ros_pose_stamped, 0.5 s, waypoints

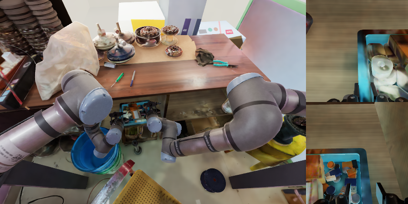R 438 78 92, 74 10 -67, 14 -99 0, 41. L 394 301 44, 74 12 -66, 16 -99 0, 19. Camera -76 57 895, 59 0 -81, 0 -100 0
right_pose: {position: {x: 0.4385, y: 0.0784, z: 0.0924}, orientation: {x: -0.910, y: -0.062, z: -0.408, w: 0.028}}
right_gripper: {position: 0.0414}
left_pose: {position: {x: 0.3944, y: 0.3013, z: 0.0442}, orientation: {x: -0.908, y: -0.071, z: -0.411, w: 0.034}}
left_gripper: {position: 0.0194}

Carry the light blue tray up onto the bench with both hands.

right_pose: {position: {x: 0.4457, y: 0.0792, z: 0.0868}, orientation: {x: -0.911, y: -0.062, z: -0.407, w: 0.028}}
right_gripper: {position: 0.0418}
left_pose: {position: {x: 0.3915, y: 0.3065, z: 0.0452}, orientation: {x: -0.909, y: -0.067, z: -0.411, w: 0.032}}
left_gripper: {position: 0.0000}
